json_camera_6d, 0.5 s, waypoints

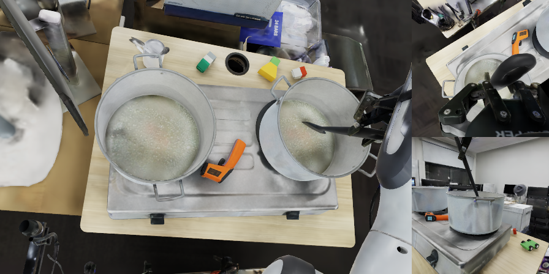R 325 -4 653, -38 47 80, -81 -59 -4, 34. Camera 983, 23 -25 -94
{"arm": {"position": [0.325, -0.004, 0.653], "rotation": [-0.452, 0.659, -0.601, -0.807, -0.589, -0.038], "gripper": 0.034}}

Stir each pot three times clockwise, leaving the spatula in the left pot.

{"arm": {"position": [0.315, 0.042, 0.619], "rotation": [-0.424, 0.567, -0.706, -0.814, -0.580, 0.023], "gripper": 0.000}}
